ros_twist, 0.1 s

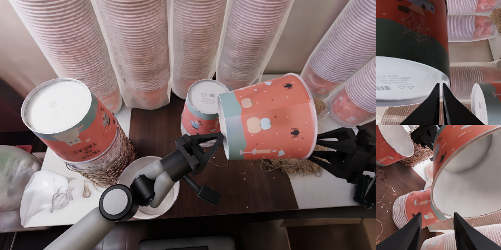R 362 -251 305, 33 92 -23, 53 2 85, 36. L 402 -66 285, 51 -86 6, 4 -5 -100, 3. Camera 223 28 693, 46 -6 -88, -7 -100 4

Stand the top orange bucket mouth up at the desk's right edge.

right_twist: {linear: {x: -0.009, y: 0.081, z: -0.012}, angular: {x: 0.00, y: 0.00, z: 0.00}}
right_gripper: {position: 0.032}
left_twist: {linear: {x: 0.000, y: 0.000, z: 0.000}, angular: {x: 0.00, y: 0.00, z: 0.00}}
left_gripper: {position: 0.001}
